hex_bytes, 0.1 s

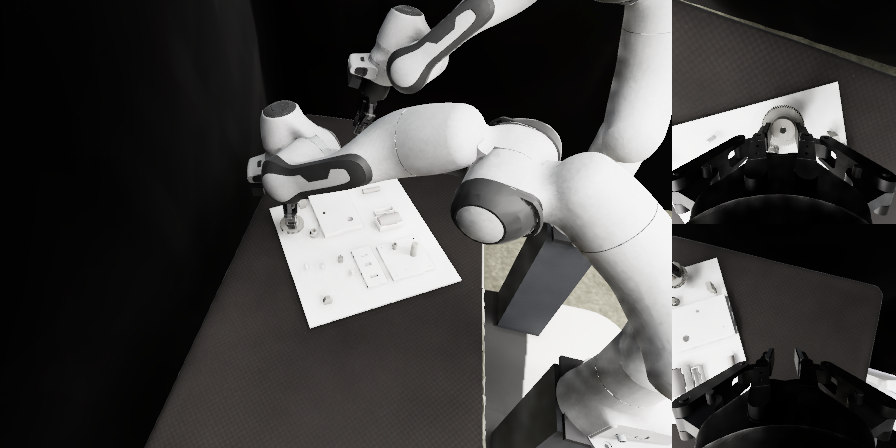R 62 743 1020, -31 95 -1, -3 0 100, 29. L -114 831 746, 0 100 1, -7 -1 100, 31. Camera 890, 0 75 66, 100 0 0

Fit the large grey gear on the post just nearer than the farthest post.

800800800800800800A797AC76280A8107DC800FFF
